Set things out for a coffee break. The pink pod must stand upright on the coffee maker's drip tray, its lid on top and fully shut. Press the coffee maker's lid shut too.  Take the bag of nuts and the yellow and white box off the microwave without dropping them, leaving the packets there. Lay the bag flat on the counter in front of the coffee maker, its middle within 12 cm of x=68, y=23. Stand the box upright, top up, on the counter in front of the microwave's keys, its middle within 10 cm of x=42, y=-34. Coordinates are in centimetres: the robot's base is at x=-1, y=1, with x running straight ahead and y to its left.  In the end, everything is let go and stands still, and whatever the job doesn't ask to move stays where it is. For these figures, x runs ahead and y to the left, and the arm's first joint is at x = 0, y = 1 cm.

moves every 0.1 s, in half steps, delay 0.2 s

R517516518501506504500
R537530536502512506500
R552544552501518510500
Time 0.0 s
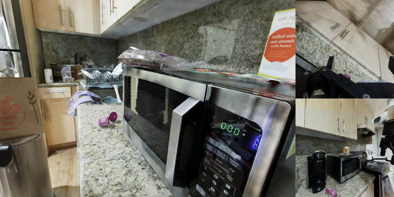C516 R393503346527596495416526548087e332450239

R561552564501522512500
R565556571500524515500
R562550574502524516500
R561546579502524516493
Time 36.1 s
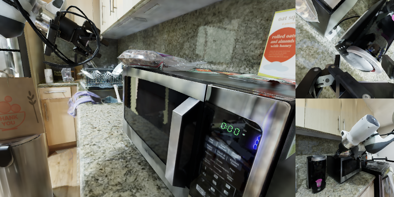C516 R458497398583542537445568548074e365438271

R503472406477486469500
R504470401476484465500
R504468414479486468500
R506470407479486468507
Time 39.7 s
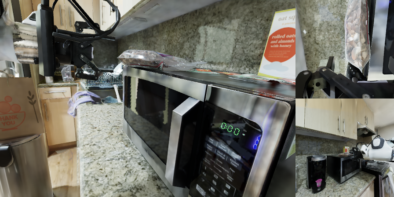C516 R477500363588506548495600497088e360439256

R517502510
R537504521
R547504527
R552506530
R551506528
R548506524
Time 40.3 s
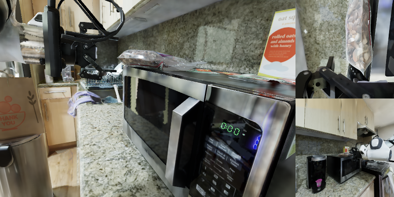C516 R481500365588505548496600498088e362438260

R536504517
R523502510
R514500505500500500460
R509498502500500500460
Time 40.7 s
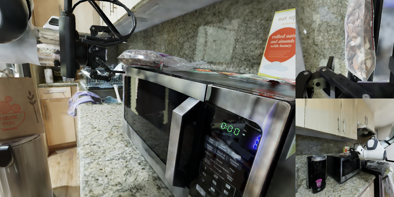C516 R486501368588505548496600498086e366438264

R506498498500502500460
R506498498500502500460
R506498498500502500460
R504498499500502500460
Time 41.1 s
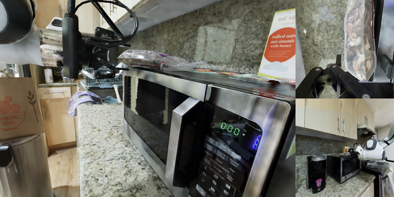C516 R487501368588505548496600498053e367438265

R504500499498502501460
R502496499500500500460
R502494499500500500460
R502492499500500500461
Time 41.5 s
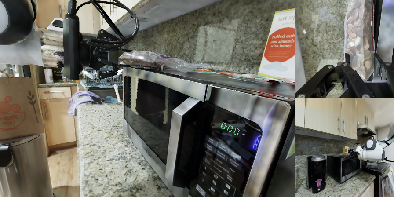C516 R487502368588505548495600498039e367438265

R500494500500500500461
R500494500500500500461
R500494500
R500496500
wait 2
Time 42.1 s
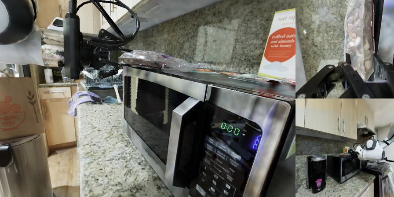C516 R487501368588505548495600498039e367438265

R495484497
R493468496
R490454494
R487442491
R487454489
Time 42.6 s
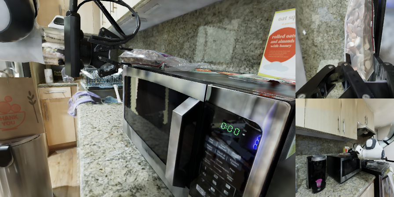C516 R487499369588506547494600498039e367438265

R489468489
R491484490
R493494489
R495496491
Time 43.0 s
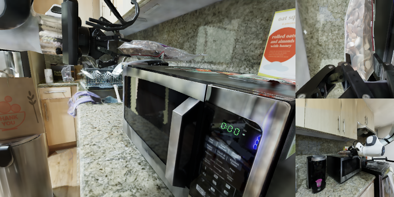C516 R486494369588505548495600498039e365438263

R495496491
R495496491
R494496491
R494498493
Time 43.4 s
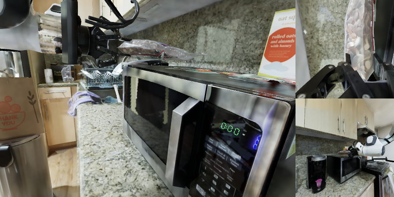C516 R487494368588506548495600498039e365438262

R493500496
R495502497
R496504499
hold
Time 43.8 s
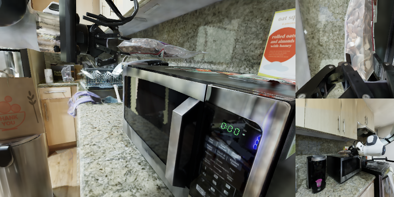C516 R486493368588505548495600498038e364438261

hold
hold
hold
hold
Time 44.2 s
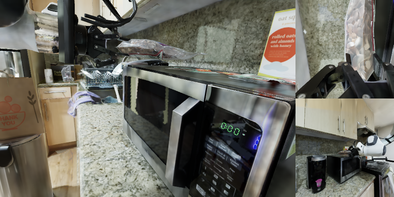C516 R485494367588506548495600497038e364438261

hold
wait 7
R476500519
R452500538498502501490
R432500554
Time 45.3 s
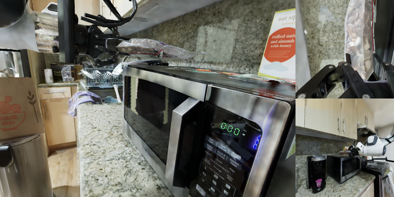C516 R485493368588505547495600498038e363438261

R441498543
R439498542496500501490
R436496540
R428494547
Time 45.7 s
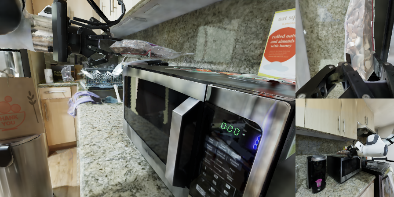C516 R477494375588506547494600497038e362438262

R440494537
R436494540498500501490
R435494543
R426494549496500501490
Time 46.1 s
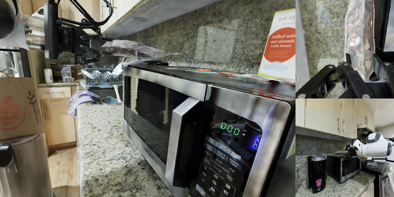C516 R467494383589508546493600496038e360438263

R441494541
R439494542
R437494544498500501490
R427496553
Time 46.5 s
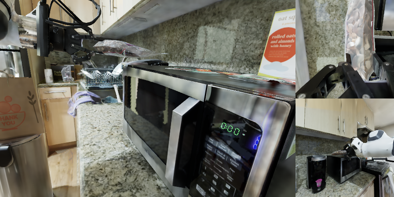C516 R458493389589509546493600495037e359438264

R440496545
R439498552498500501490
R440500556
R433500566496502501490
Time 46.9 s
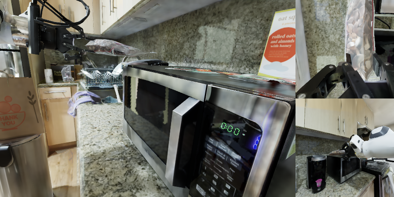C516 R448492394589510545492600494037e358438264

R448498562
R446500569496498501490
R447504572497500503490
R439506579
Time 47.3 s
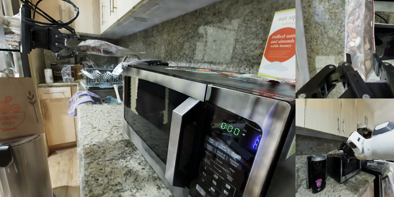C516 R439493400589511544492599493037e358438267

R450504569
R452516573497498503490
R454530575495500504490
R449540580495502504490
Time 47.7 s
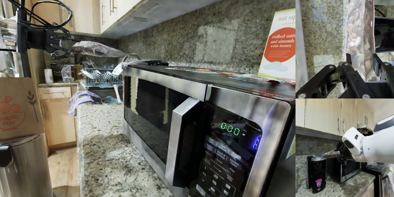C516 R430494406589512543490599492037e359438272

R459532571
R464544572497500503490
R471556570497500503490
R473568569497502505490
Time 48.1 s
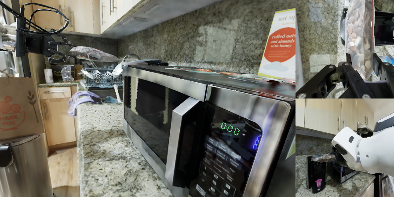C516 R423501414590515542489599489037e361438280

R479556560
R481564559499502504490
R485570558499502504490
R487580559499504504490
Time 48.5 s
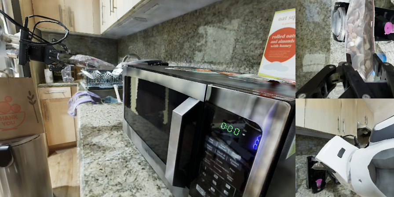C516 R420510419590518540487598485037e364440289

R489564553
R488570555502502506490
R488574555
R487582558502502506490
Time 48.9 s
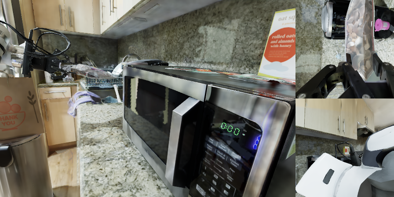C516 R418521423590521538485597483037e366443298

R489566551
R489570553
R488574555502502501490
R487582559502502501490
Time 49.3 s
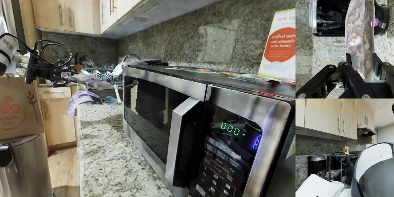C516 R417532426590524536482597482037e368446307

R490566555
R492570556502500501490
R496576555502500501490
R497584559502500501490
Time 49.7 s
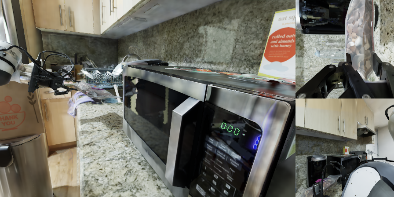C516 R416542430590526534480596480037e370451314

R498566552
R500568552502500499490
R501566549
R502562547
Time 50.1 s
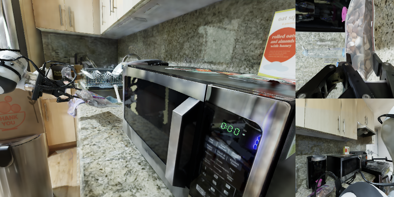C516 R416553433590529532477595478037e372456321

R504558545503498497490
R502544539
R501536535505498496490
R500528531507498496490
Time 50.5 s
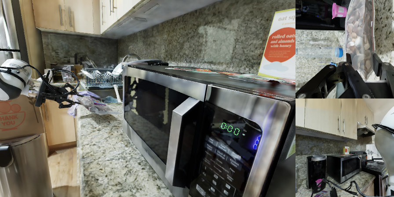C516 R416562435590531531476594477037e374461327

R500524529507496494490
R499522527507496494490
R501522525507496494490
R501520525507496496490
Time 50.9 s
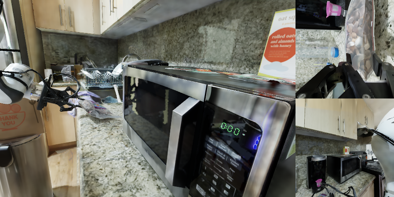C516 R416566436590531530475594477037e374464329

R501520525507496496490
R501516525507496494490
R498514523505496495490
R498512523505496496490
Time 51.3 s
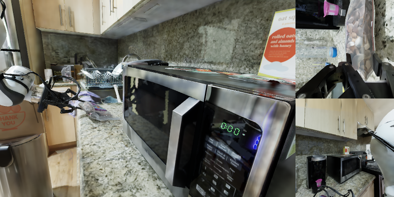C516 R417568437590531530476594478037e374465330

R498512521505496496490
R498512521505496496490
R498512521505496496490
R497510519503496497490
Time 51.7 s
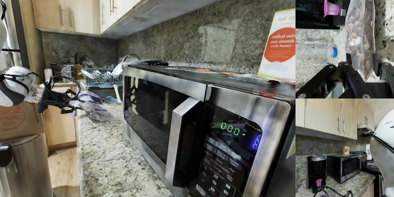C516 R417568437590529531477595478037e374466331

R497510513
R498508507
R499506502
R499504498
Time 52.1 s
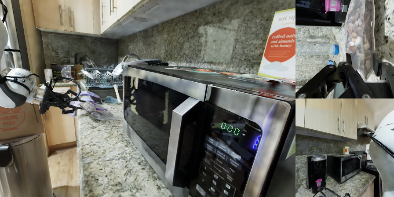C516 R416569440590527533478595479037e373468333

R499504498
R499502498
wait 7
R499502498501500502531
R499502498501500502531
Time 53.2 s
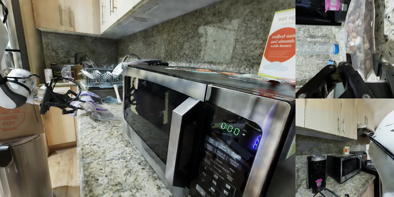C516 R416569440590527533478595479037e373468333

R499502498501500502531
R501500498501500502523
R503498497500500500514
R503496497500502500506
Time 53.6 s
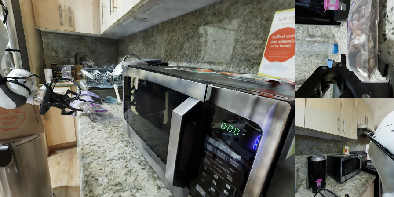C516 R416570440590528533478595479065e373468333

R501496498
R501496498
R501496498
R501496498
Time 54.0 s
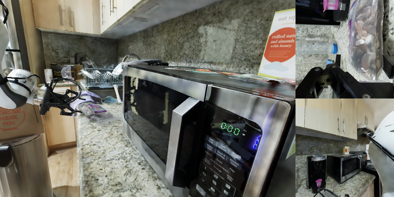C516 R416570440590528533478595479067e374468332

R501496498
R501496498
R501496498
R503500497500502515500
R505504496498504532500
R505506496496506547500
R506504498496504553500
R493500496497504549500
R477502492496502547500
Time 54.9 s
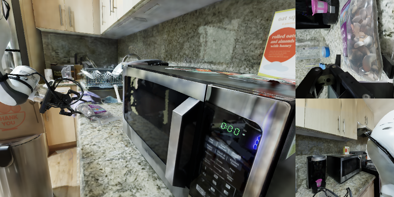C516 R418572438583548528456588479067e377465329

R455504485498500530500
R437504480498498517500
R437480467505502505500
R442458456511508501500
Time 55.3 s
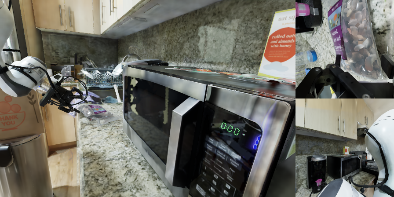C516 R414572438576560526443580480067e379461325

R478414444523518494506
R508380438530526490506
R532360429539530490508
R545356423541534489500
